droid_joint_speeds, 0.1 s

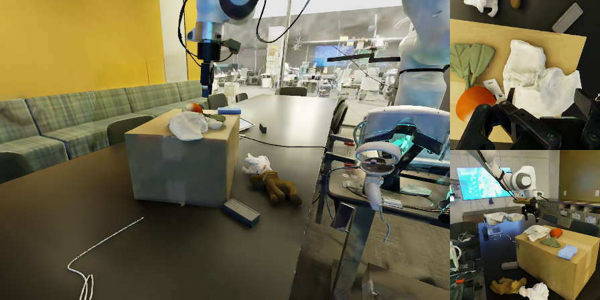R joints 15 23 9 -102 -3 129 -3, 612 264 382, 4 5 -100, -45 89 2, 85. Camera 185 887 483, 46 -81 -37, -87 -50 0

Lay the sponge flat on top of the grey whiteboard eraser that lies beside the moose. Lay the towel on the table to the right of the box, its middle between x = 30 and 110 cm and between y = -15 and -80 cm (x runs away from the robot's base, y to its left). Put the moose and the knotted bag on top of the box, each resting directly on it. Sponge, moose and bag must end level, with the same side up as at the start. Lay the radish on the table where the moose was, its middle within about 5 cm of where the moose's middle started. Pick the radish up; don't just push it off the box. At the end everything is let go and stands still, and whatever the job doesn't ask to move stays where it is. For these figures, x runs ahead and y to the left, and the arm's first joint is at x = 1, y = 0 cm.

[0.04, 0.17, -0.02, 0.14, -0.04, 0.03, 0.01, 0.00]
